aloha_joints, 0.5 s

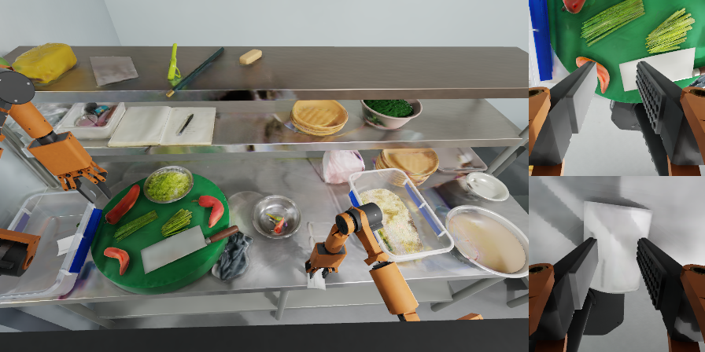R joints 119 -86 -110 -80 14 106 20, 364 -204 17, 1 1 -100, 0 -100 -1, 34. L joints -130 -69 109 -99 -47 127 -47, 487 425 295, -6 -14 -99, 23 -96 13, 34. Torso joints 54. Base. Camera 58 1 853, 66 -4 -75, -3 -100 2
[-2.270, -1.212, 1.898, -1.724, -0.826, 2.225, -0.819, 0.47, 2.071, -1.506, -1.922, -1.404, 0.239, 1.842, 0.354, 0.47, 0.054, 0.000, 0.000, 0.000]

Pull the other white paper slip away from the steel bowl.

[-2.230, -1.387, 1.856, -1.803, -0.955, 2.178, -0.827, 0.49, 2.066, -1.499, -1.939, -1.441, 0.244, 1.872, 0.332, 0.49, 0.054, 0.000, 0.000, 0.000]
